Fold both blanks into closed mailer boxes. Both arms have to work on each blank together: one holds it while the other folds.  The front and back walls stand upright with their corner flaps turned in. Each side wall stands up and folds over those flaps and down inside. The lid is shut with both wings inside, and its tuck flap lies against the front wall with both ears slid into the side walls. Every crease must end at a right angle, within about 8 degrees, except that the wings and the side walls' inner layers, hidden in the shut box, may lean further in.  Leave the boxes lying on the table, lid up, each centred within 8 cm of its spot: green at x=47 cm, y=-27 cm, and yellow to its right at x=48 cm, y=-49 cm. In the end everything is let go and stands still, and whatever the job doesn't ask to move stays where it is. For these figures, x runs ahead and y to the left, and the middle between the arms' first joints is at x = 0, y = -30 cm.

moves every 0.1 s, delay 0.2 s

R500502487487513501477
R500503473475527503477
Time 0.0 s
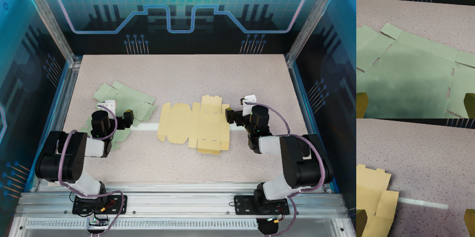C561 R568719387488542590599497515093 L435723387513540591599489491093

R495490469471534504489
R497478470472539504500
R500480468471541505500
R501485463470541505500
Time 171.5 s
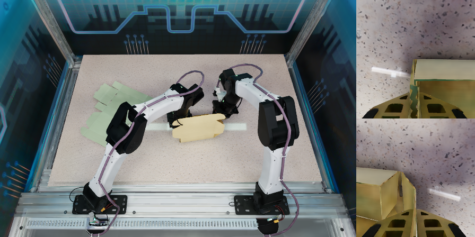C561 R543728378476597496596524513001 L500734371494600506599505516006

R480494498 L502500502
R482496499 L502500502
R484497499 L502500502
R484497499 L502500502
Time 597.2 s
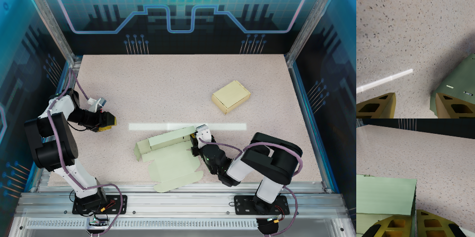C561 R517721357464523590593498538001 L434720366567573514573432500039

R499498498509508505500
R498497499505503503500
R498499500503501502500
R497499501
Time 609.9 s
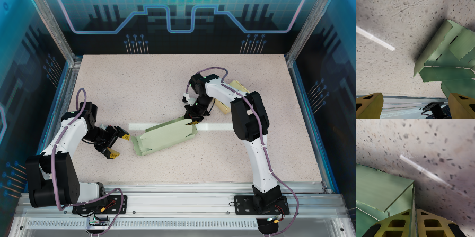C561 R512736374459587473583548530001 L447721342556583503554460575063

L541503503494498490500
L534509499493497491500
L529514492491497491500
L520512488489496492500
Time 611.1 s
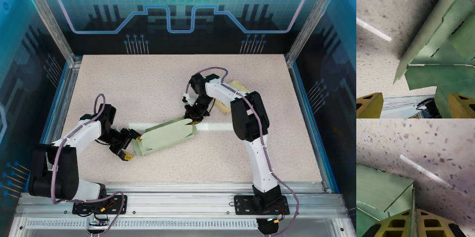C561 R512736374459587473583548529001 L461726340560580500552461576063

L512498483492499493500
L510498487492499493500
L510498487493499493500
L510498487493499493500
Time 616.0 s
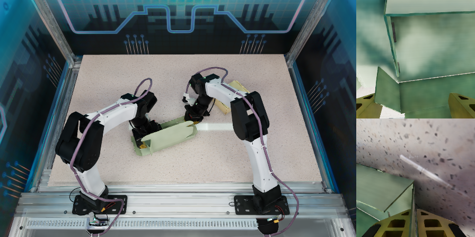C561 R512736374459587473583548530001 L475730350528595485590479539063

L502499504
L501499502
hold
hold
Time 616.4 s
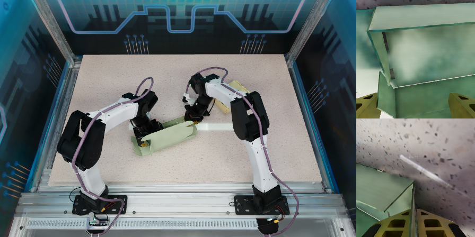C561 R512736374459587473583548530001 L476730351529595486590478538063

hold
L501500500
L502500501
L503500501
L504500501
L503500500
hold
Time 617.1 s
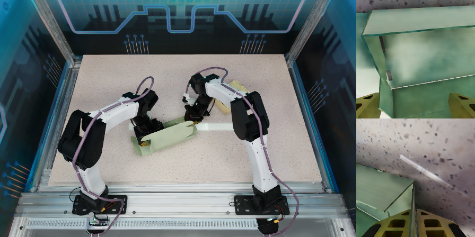C561 R512736374459587473583548530001 L477730352529595486590478537063

hold
hold
hold
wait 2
L502500499
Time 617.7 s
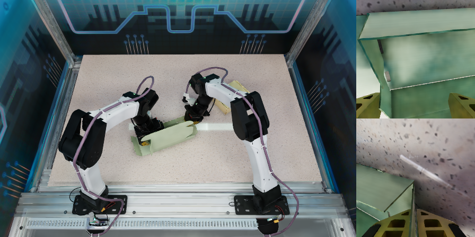C561 R512736374459587473583548530001 L477730352529595486590478538063

L502500500
hold
hold
L499500499
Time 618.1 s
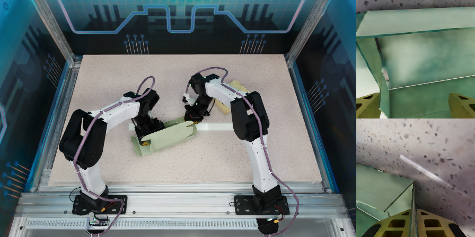C561 R512736374459587473583548530001 L478730353529595486590478538063

L498500498499500501500
L493495495498500504495
L487490493497501506495
L482486491496501509490
L478485489495501512490
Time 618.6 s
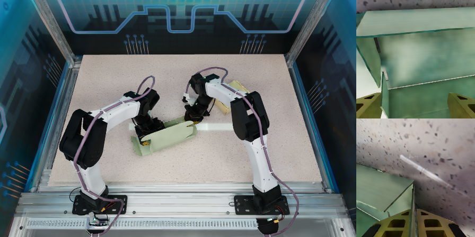C561 R512736374459587473583548530001 L478729352529595485590479538059

L478490490496501513490
L479495491496501513490
L480499491496500512490
L481501491496500512490
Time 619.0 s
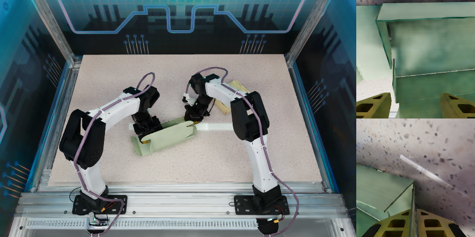C561 R512736374459587473583548530001 L475725351523596482591485539043

L485505492496501512490
L488507493496501512490
L490506495497501510490
L489503495498500508490
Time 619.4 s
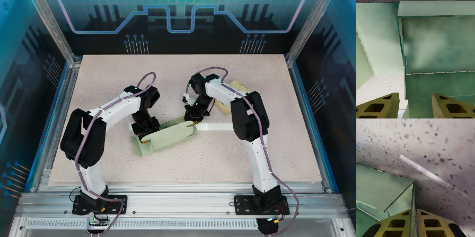C561 R512736374459587473583548530001 L474726350517596479592492539028

L488500496499500506490
L489500496499500506490
L489500496499500506491
L489500496499500506493
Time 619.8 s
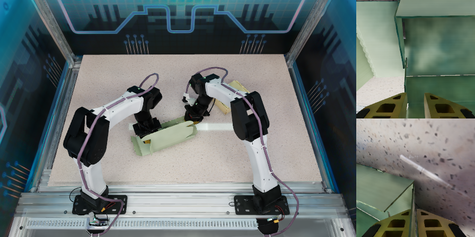C561 R512736374459587473583548530001 L474727350515596478592494539015

L491499497500500505495
L493499498500500503495
L496499498
L498499499
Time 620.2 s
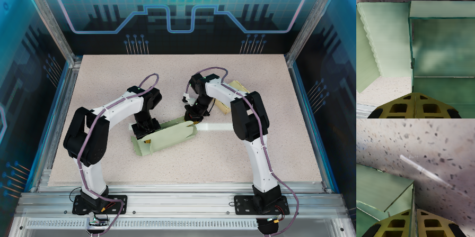C561 R512736374459587473583548530001 L471727349511597477592499539000

hold
L499499499500500499505
hold
L500501500
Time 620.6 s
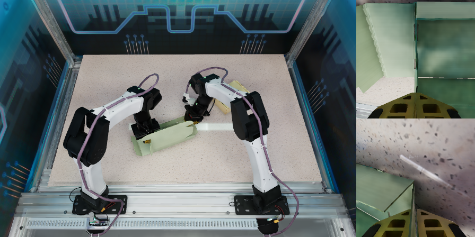C561 R512736374459587473583548530001 L471727349510597477592500539000

L501502499
L501503499
L501505499
L501505499
L501505499
L500504500
L500504500
L501504500
L501504500
L502503502
L502502502
L502500502
hold
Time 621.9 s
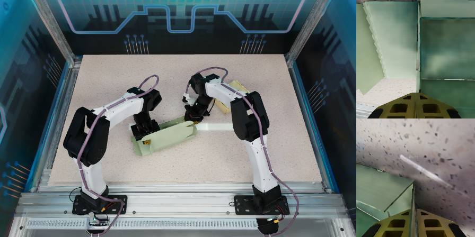C561 R512736374459587473583548530001 L471728348510597477592500539000

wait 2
L500501500
L501502500
L501502500
L500503499
L500503499
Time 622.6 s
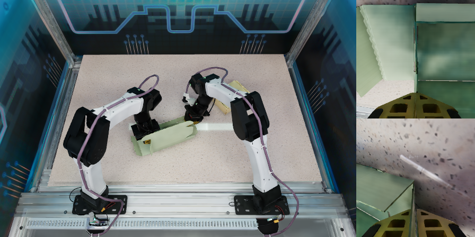C561 R512736374459587473583548530001 L471728349510597478592499539000

L500503499
hold
hold
hold
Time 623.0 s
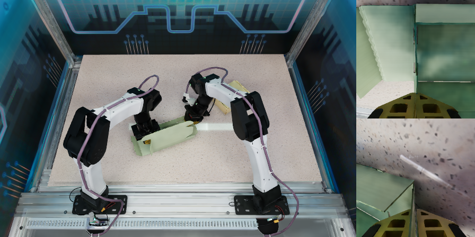C561 R512736374459587473583548530001 L471729349511597478592499539000

hold
L500501499
L500501499
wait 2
L500502499
L500503499
L500504499
L500505500
L500504500
L500503500
L501503500
L501503500
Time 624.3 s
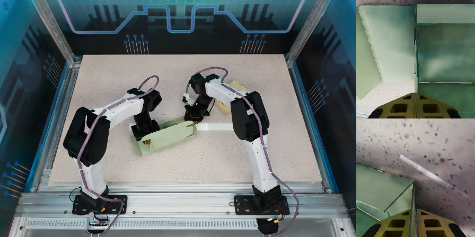C561 R512736374459587473583548530001 L471729349511597478592499539000

L500503500
L500503500
L500502499
hold
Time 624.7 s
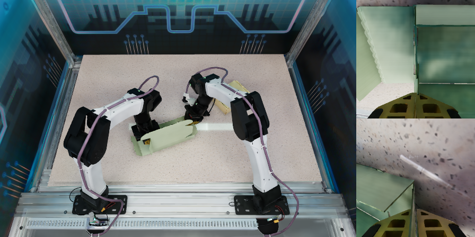C561 R512736374459587473583548530001 L471730349511597478592499539000

hold
hold
hold
L500495499499500501490
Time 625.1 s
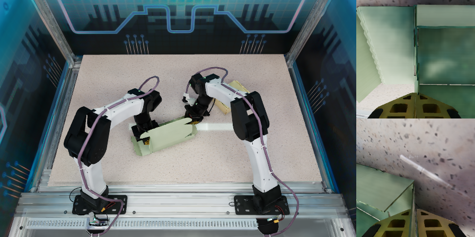C561 R512735374459587473583548530001 L471730349510597478592499539000

L499491498
L497484501500501500520
L494478503501501499520
L490476507508502492538
L485475511515501485525
L481474511521501479512
L483473512525502476500
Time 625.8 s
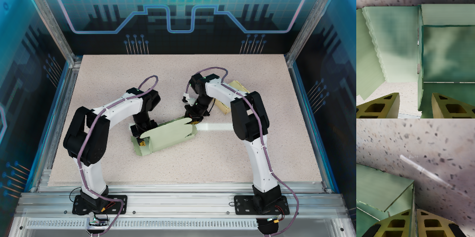C561 R512736374459587473583548530001 L468729349514597479592495538043

L480483512528502473500
L474493510530500472500
L482495509523500480500
L496490514518502488500
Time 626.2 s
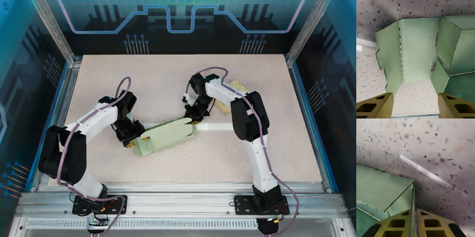C561 R512735374459587473583548530001 L457727347536593497586468541043

L514493524516504493500
L518503523513503495500
L520512518509502496500
L520519515506501497500
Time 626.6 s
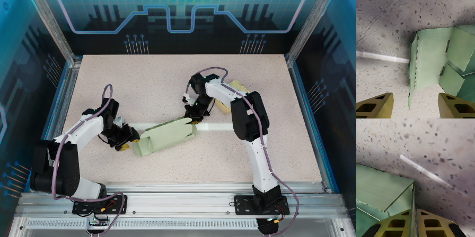C561 R512735374459587473583548530001 L455729348543590506583458537043

L515511513505500497500
L510501512506499497500
L505495512506499497486
L502496509506499498486
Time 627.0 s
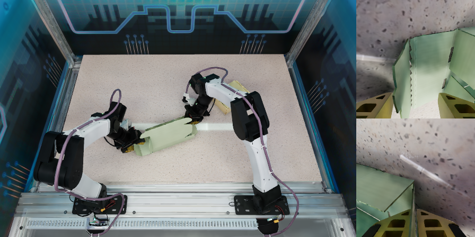C561 R512735374459587473583548530001 L459736349544590505583457535043

L499497506505500498478
L496498505504500498485
L495497505505500498477
L493498506505500498484
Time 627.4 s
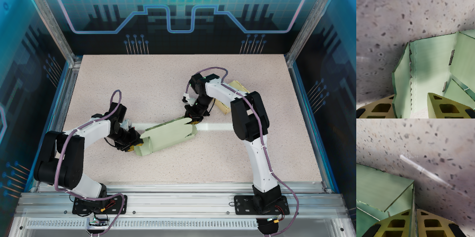C561 R512735374459587473583548530001 L459737349544590506583457535019

L496497506505500498500
L497495506505500499500
L497495506504500500500
L497495506504500500500
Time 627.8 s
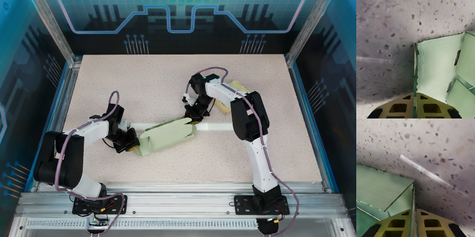C561 R512735374459587473583548529001 L457737348545589506582456535001

L497495506504499500500
L497495507505499500500
L498495506504499500500
L498496506504499500500
L498496505504499501500
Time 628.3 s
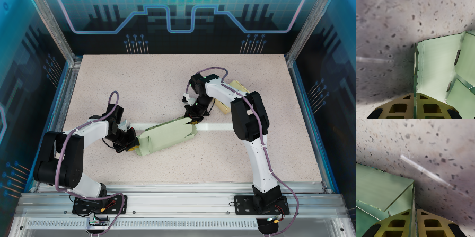C561 R512735374459587473582548529001 L457737348546589506582455535001

L499496505503499501500
L499497504
R502500499 L499498504
R502500499 L499499504
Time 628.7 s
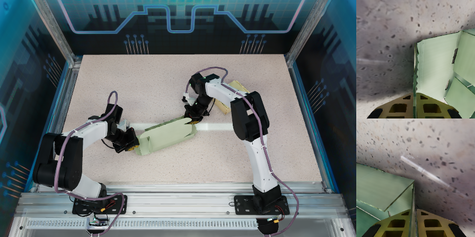C561 R512735375458587474582548530001 L457737349546588508582454534001

R501500498 L499498504
R501500498 L500498504
R501500498 L500499504
R502500499 L500499503
L500499503
L500499503
L500499503
L500499503
L500499503
L500499503
L500500502498500503500
L500500500495499507500
L500495500493499511500
R501500498 L500491500491498514500
R501500497 L502488500490498516500
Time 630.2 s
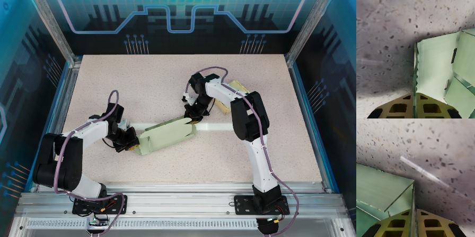C561 R512735375459587474582548530001 L457735349542591507584458534001

R500500497 L504488501489498518500
R500500497 L506489501489498519500
R500500497 L507491502489497519500
R500500497 L507495502489497519500
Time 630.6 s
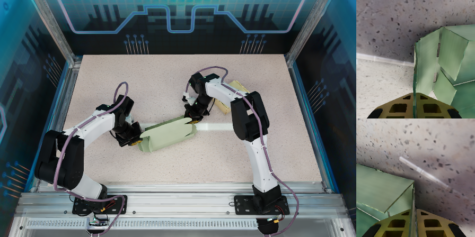C561 R512735375459588475583547530001 L460729351530595503589471535001

R500500497 L507498502489497519500
R500500498 L507502502490498518500
L506505503491498517500
L503507502493498513500
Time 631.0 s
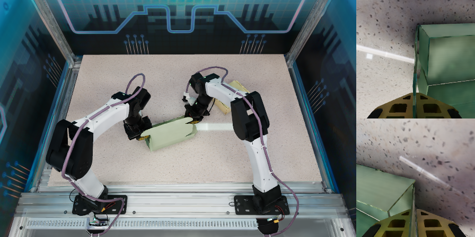C561 R513735375459588474583547529001 L468724354515599496592487536001

L500508502495499509500
R498500499 L497508500496499507500
R498500499 L495508500496499506500
R498500499 L495509500496499506500
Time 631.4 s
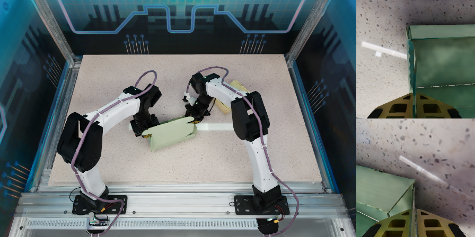C561 R513735375460588474583547529001 L471724355509599494593494536001

R498500499 L495509500497499505500
R498500499 L495509500497499505500
R498500499 L495509500497499505500
L496508500497499504500
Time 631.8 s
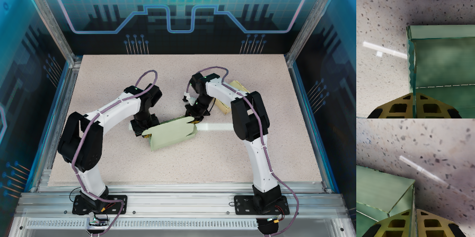C561 R513735375459587474583547529001 L470724355508599493593495536001

L497505500498499502500
L498501500
hold
hold
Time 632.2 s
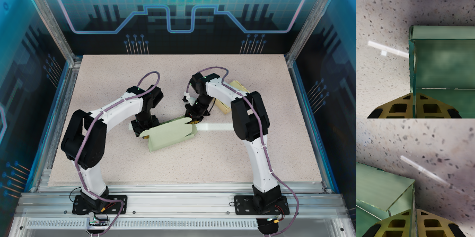C561 R513735375459587473583548528001 L470726355504600492593499536001

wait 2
L499500500500499500522
L499500500500499500522
L500500499499500499514
R498501507503503501500 L503501491497503499500
R499502509503504501500 L504502489496504499500
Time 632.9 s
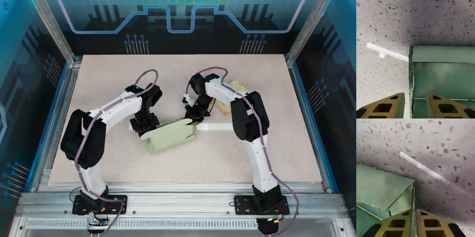C561 R513735372460587470582548531001 L468725358504600495591499540021

R499502509503504501500 L504502489496504499500
R498500510503503501500 L503502491496503498500
R498499509503503501500 L503502492497503498500
R499499507502503501500 L504499497501503494526
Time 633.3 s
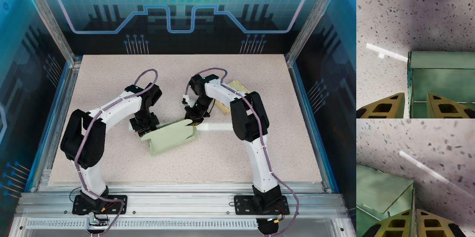C561 R513736373460587471582548531001 L468725358504600495592499540021

R499499505 L505496503505502491526
R500499503 L505493507509502487514
R501499502 L507487510513502484500
R501498501 L503483513515501479500
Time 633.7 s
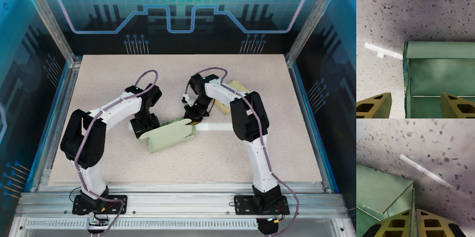C561 R512736374459587473582548530001 L469727357507600495592496538047

L500482514515500476500
L502486511511500482500
L507489509507501489500
L515490509505502493500
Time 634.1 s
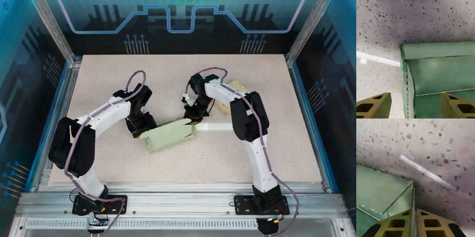C561 R512736374459587473583548530001 L468724359522598504589478539047

L518491508504502496500
L521493510504502497500
L523495513504501497500
L519501513502500499500
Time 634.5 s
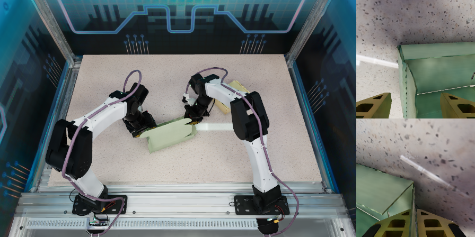C561 R512736374459587473583548529001 L470723360526596507589473537047

L517504512
L515506512
L513507512503498500500
L510508512504498500500
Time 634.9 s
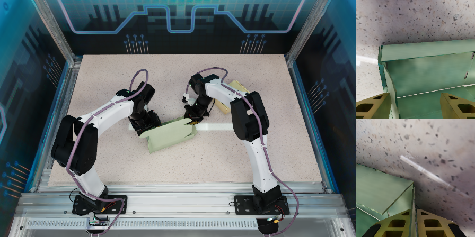C561 R512736374459587473583548529001 L474725361526597505590474536047

L509508512504498501500
L506507511504499501500
L504507509503499501500
L503504508503499501500
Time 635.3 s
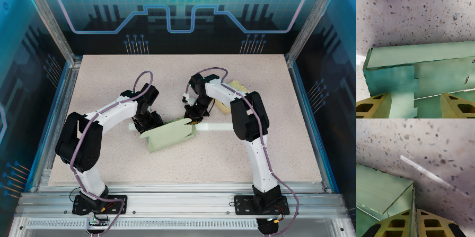C561 R512736374459587473583548529001 L476728362525597504590475537047

L502502507
L501493506
L501485505502499501500
L497479505503499501492
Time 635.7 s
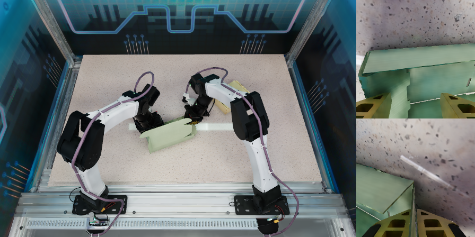C561 R512736374459587473583548529001 L476729362524597504590476537047

L493475503503499500492
L486483497502499502487
L481486494502499502491
L478488494503500502500
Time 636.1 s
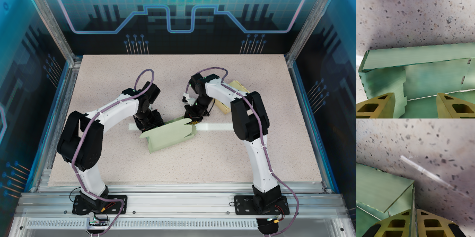C561 R512735374459587474583548529001 L476726362524597503590477537036

L475493492502500503500
L479497490501500504500
L486497492501500503500
L490496495
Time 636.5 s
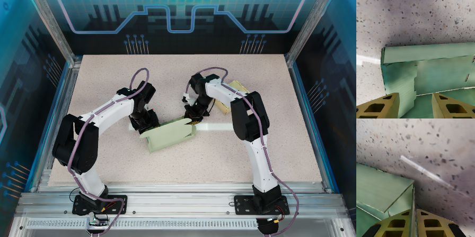C561 R512735374459587473583548529001 L472724361523597504590477538032

L492494497
L492494497
L492494497
L493495498
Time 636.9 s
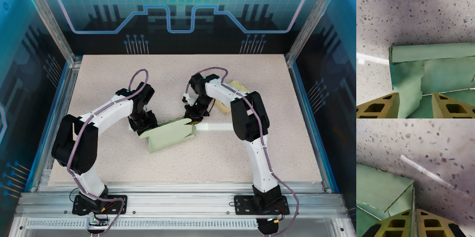C561 R512735374459587473583548529001 L471725361522597504590478538032

L495498499
L498501499
L499502499
hold
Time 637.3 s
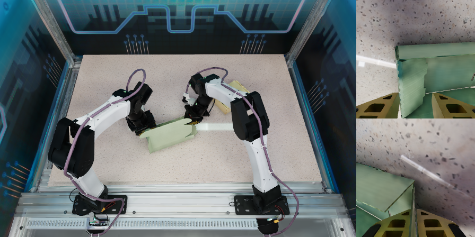C561 R512735374459587473583548529001 L469723360522597506590478537032

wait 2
L498504496496500509500
L496507493492501518500
L499506496493500516500
L505505501496500509500
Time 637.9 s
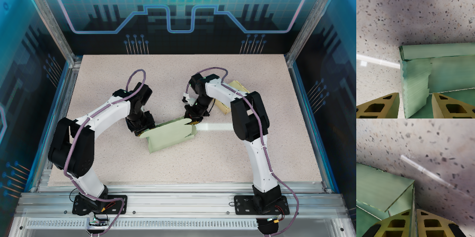C561 R512735374459587473583548529001 L467724359515599503592485537032

L503510502498498506500
L503515503498498505500
L504518504498498504500
L505520503498499503500
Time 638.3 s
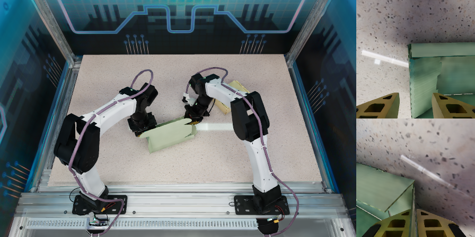C561 R512735374459587473583548529001 L467725359507600501593493536032

L506520504499498503500
L506521504
L506519502
L505516502
